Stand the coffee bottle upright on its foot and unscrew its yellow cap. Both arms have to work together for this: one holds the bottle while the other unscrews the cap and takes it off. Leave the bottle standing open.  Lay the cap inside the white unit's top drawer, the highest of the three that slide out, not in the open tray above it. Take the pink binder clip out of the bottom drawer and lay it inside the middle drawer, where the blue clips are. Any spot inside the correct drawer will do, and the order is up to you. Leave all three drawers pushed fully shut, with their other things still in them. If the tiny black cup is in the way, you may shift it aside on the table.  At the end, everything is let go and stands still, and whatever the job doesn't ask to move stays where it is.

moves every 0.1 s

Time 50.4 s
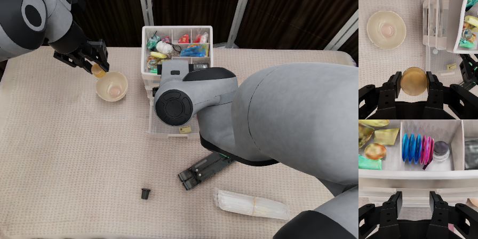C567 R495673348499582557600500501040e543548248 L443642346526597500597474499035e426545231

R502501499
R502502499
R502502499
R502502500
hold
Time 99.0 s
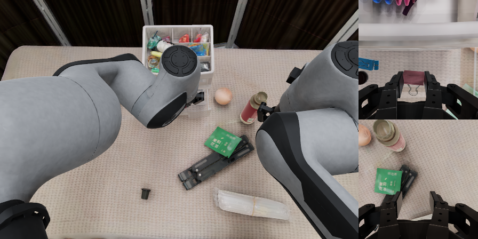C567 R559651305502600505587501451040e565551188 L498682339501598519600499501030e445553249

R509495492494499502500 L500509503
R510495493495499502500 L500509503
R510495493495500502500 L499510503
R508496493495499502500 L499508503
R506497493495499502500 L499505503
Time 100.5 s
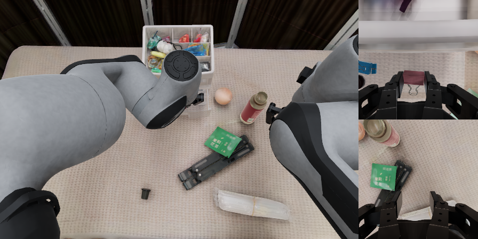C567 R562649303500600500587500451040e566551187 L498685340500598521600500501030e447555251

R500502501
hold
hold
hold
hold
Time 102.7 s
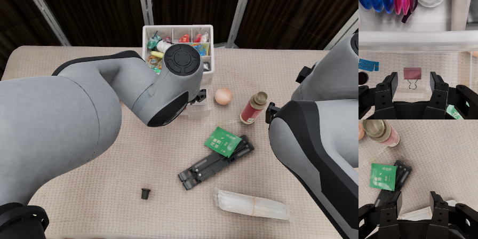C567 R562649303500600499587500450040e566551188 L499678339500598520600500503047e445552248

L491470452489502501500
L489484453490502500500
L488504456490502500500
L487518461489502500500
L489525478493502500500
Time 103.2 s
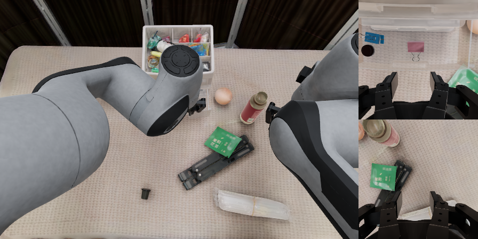C567 R562649303500600499587500450040e566551188 L498675328500599512600500503047e442549240

L492527494497502500500
L496519515505502499500
L498513530511502500500
L498507537514501500500
L499504536514501500500
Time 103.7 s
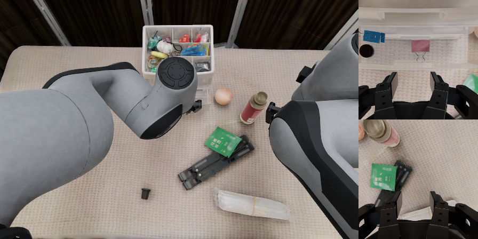C567 R562649303500600500587500450040e566551188 L495682333499598521600500501047e444551245

L500502530512500500500
L501502527509500500500
L501501523506500500500
L502501521504500500500
L502501519503499500500
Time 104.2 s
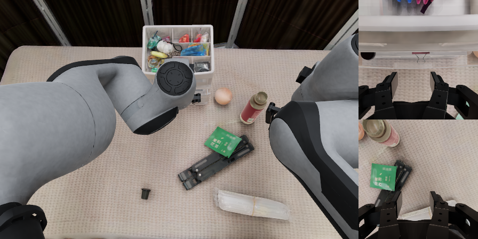C567 R562649303500600500587500450040e566551188 L495682341500595531600500501047e445553248

L502501515
L502501514
L502501514
L501501515
L501500515
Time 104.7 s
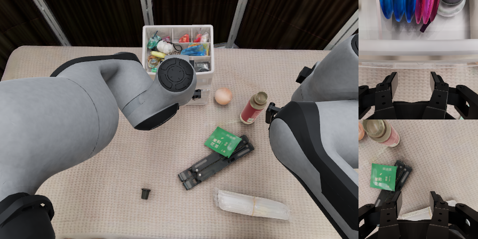C567 R562649303500600500587500450040e566551188 L495682344500595532600500501047e446554250

L501500513
L501500510
L500500507
L500500506
L499500505
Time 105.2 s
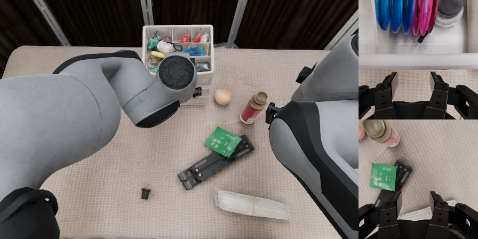C567 R562649303500600500587500450040e566551188 L496682346500595533600500502047e446554251

L499500505
L499501503
L499501502
L498501501
L498501501
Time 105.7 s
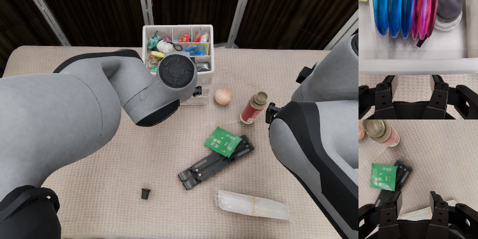C567 R562649303500600500587500450040e566551188 L496682347500595533600500501047e447554251

L499501501
hold
hold
hold
hold
L499498492497500501500
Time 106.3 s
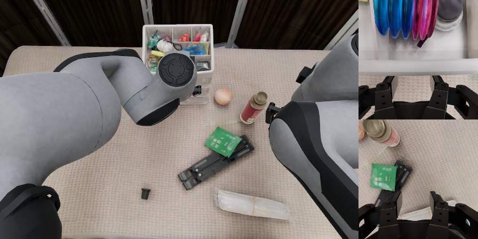C567 R562649303500600500587500450040e566551188 L496682347500595532600500501047e447555251

L499495485494500500500
L500483474489500500505
L501470465485501500505
L501455464484501500513
L500444466484501500510
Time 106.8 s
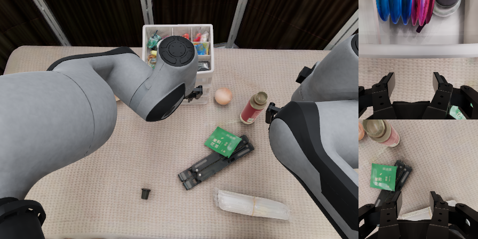C567 R562649303500600500587500450040e566551188 L496679341500598518600500502054e445553249

L498449472487501500511
L497458477490501500500
L497475483495501500500
L497487487
L497494489
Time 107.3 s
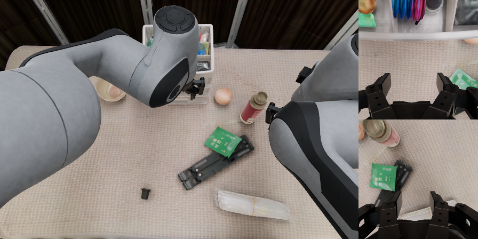C567 R562649303500600500587500450040e566551188 L497666337501600506600499501065e442549242

L497496490
L497496490
L497496490
L497496491
L497496492
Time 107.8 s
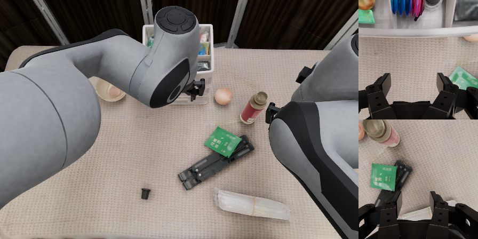C567 R562649303500600500587500450040e566551188 L497666335500600505600500501065e441549242

L497497494
L497498496
L498499498
hold
hold
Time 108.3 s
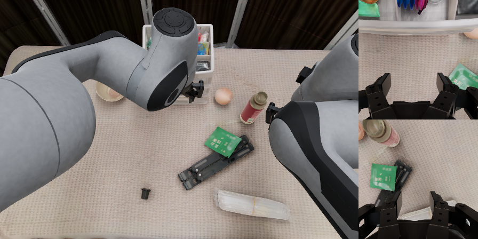C567 R562649303500600500587500450040e566551188 L496665334500600505600500501065e441548240

L501501502
L501501502
L501501502
L501501502
L501501502
L501501502
L501501502
L501501502
L501501502
L501501502
L501501502
L502501502
L502501502
L502501502
L502501502
L502501502
L501500501
L501500501
hold
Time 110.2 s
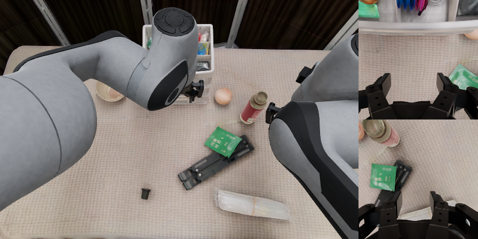C567 R562649303500600500587500450040e566551188 L496665334500600505600500501065e441548240

hold
hold
hold
hold
hold
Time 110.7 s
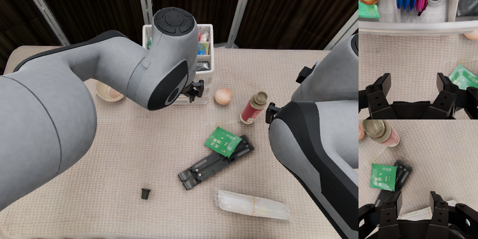C567 R562649303500600500587500450040e566551188 L496665334500600505600500501065e441548240

done
